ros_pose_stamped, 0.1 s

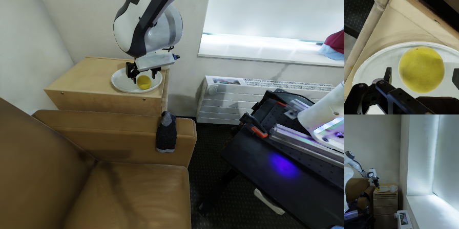R 623 290 90, 24 -5 -97, 22 98 0, 88. Camera 155 574 423, 48 -50 -72, -68 -73 6
pose: {position: {x: 0.6227, y: 0.2905, z: 0.0905}, orientation: {x: 0.107, y: 0.986, z: -0.014, w: 0.123}}
gripper: {position: 0.0882}

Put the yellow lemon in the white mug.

pose: {position: {x: 0.6214, y: 0.2917, z: 0.0924}, orientation: {x: 0.107, y: 0.986, z: -0.012, w: 0.123}}
